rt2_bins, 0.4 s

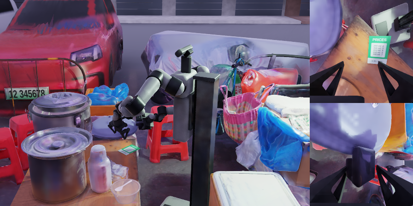R 436 -211 13, 74 -20 -64, 44 -58 68, 72. L 396 151 93, 6 -27 -96, -95 27 -13, 90. Base. Camera -644 1765 999, 42 -84 -34, -90 -44 0

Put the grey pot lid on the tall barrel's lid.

0 131 127 127 128 128 127 212 163 113 143 134 101 128 0 128 128 128
